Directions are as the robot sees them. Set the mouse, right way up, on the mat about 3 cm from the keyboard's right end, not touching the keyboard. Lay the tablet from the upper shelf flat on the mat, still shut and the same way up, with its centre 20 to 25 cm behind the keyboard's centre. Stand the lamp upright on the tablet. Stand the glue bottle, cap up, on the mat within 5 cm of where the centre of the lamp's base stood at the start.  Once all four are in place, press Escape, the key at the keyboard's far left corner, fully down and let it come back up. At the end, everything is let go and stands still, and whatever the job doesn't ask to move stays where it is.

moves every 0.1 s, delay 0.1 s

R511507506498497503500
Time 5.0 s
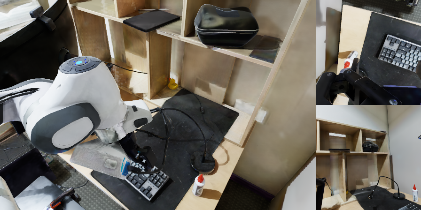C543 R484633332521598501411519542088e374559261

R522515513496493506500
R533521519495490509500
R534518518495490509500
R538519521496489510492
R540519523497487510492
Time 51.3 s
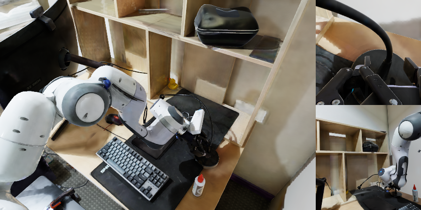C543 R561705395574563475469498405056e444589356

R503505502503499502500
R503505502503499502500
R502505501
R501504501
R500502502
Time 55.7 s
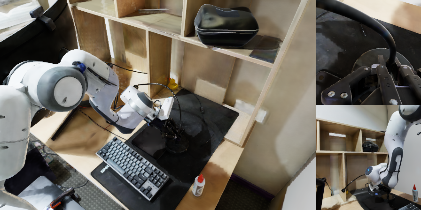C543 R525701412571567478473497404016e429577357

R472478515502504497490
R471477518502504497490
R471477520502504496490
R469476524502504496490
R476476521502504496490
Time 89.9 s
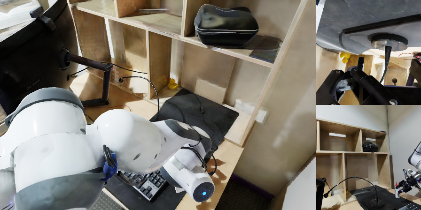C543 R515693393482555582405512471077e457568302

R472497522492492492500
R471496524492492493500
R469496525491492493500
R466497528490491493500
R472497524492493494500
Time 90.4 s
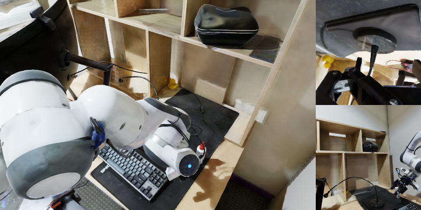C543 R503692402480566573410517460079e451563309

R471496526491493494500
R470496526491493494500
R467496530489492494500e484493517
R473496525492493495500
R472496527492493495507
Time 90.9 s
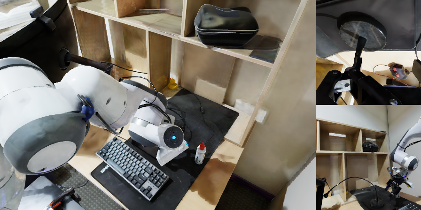C543 R491692411479576562416519449079e445560316

R472497527491493495507
R468498530490492494500
R474498526492494495500
R473498527492493495500
R473498526491493494500
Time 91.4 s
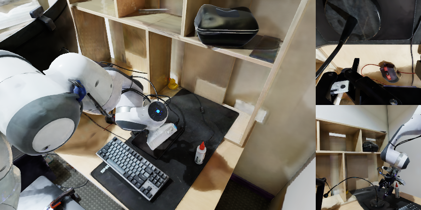C543 R479691420480584551423518439086e439559322

R471498529489492494500
R477498525492494495500
R476497529492494495500
R476498530492493495500
R473499534490492494500
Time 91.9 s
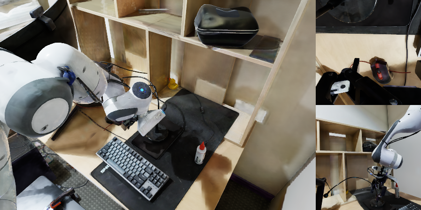C543 R468691429483591538431517430086e433558328

R477499529492494496500
R475500530491494497500
R474502530490493497500
R472502533488492497500
R478504529490493498500
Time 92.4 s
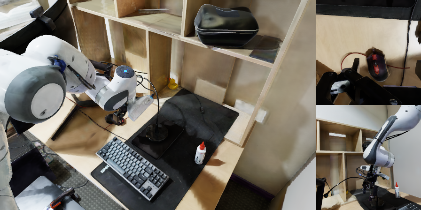C543 R458689438489596527439515423086e427558334

R477506531490493498500
R477508532489493497500
R475509534487492496500
R478510531489493497500
R481510529490494498500
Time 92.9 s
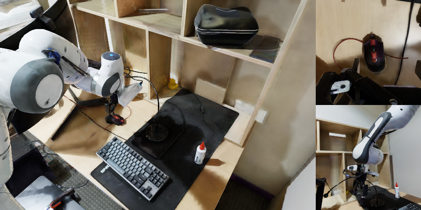C543 R446687447494599515447510416086e423561340

R485511525491495498500
R489511522491496498500
R490511520492496498500
R491511517493497499500
R493511515494497499500
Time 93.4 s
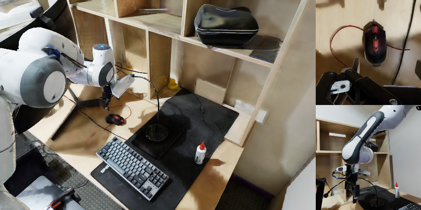C543 R439686454498600507452505412086e421564347

R494511513494497499500
R495510512494498499500
R495510511494498500500
R494510511495498500500
R496510509496498500500
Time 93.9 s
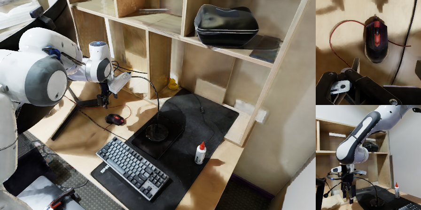C543 R436686457500600503455503411086e420566350

R498511507496499500500
R500511505496499500500
R501511504496499501500
R501511504497499501500
R501511504497500501500
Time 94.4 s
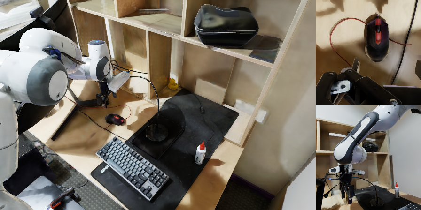C543 R435686458501600502456502410086e419568351

R501510504
R500507503
R500503502
hold
R500498500
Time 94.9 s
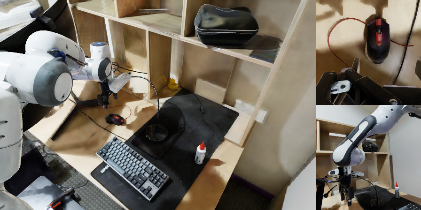C543 R435690459500600499456499410086e420570354

R500497499
R500498498
R500499498
R499499498
R499499498
R499499498
R500499498
R500499498
R501514498500499500500
R503529499
R503529500
R503539504501498500500
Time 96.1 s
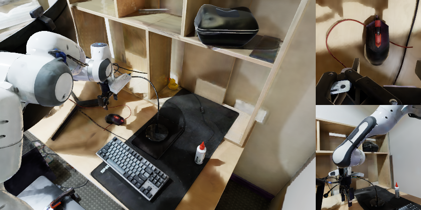C543 R436692458500600498456498410086e420571355

R502545507502497500500
R501537508503497500500
R501539508503498500500
R501537508503498500500
R502535508502498500500
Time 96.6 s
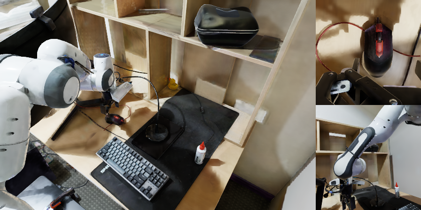C543 R436705458500600497457498410086e422576359

R501526508
R501523509
R502520511503499500500
R502520511503499500500
R502519511503499500500
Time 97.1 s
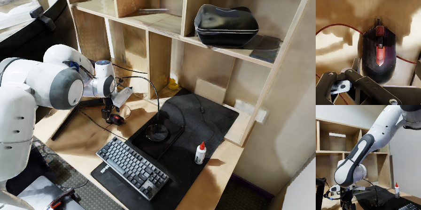C543 R436713457500600497458497409086e423580362

R502518511
R501517511
R501516511
R501516510
R502514510
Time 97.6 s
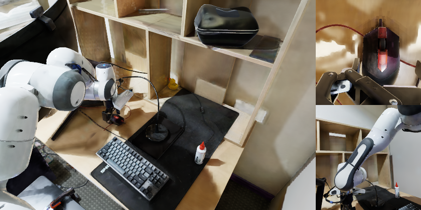C543 R436717457500600497458497409086e423583363

R502511510
R502509510
R502507510
R501506510
R501506508
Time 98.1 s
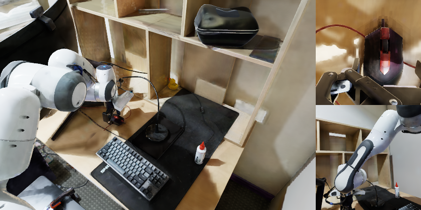C543 R436719458501600498458498409086e423584364

R501505505
R501503503
hold
hold
hold
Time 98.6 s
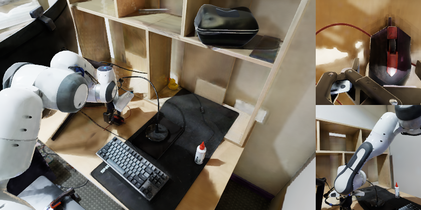C543 R437721460500600499458500409086e424586365

R499498499
R499499498
R499499498
R499499498
R499499498
R499499498
R499499498
R500499498500500500460
R500499498500500500460
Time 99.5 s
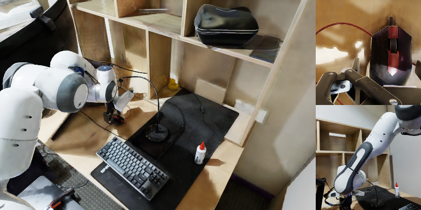C543 R437721460500600500459500409084e423586365

R500499498500500500460
R500499498500500500460
R500499498500500500460
R500499498500500500460
R500499498500500500460
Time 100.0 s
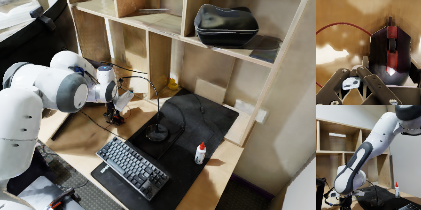C543 R437721460500600500459500409062e423586365

R500499498500500500460
hold
hold
hold
hold
